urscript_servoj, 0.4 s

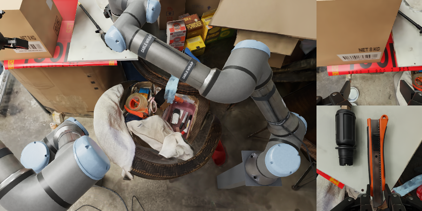R joints -29 -134 -37 -99 90 26, 496 143 289, 0 0 -100, 57 -82 0, 28. L joints -44 -53 -111 -85 70 42, 373 538 438, 48 0 -88, -1 -100 -1, 88. Camera -170 -14 1137, 40 2 -92, 1 -100 -1
servoj([-0.5040, -2.3432, -0.6458, -1.7212, 1.5717, 0.4521]) # right
rq_move(174) # right
servoj([-0.7765, -0.9203, -1.9460, -1.4820, 1.2243, 0.7327]) # left
rq_move(0) # left

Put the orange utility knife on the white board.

servoj([-0.5042, -2.3380, -0.6853, -1.6870, 1.5718, 0.4523]) # right
rq_move(254) # right
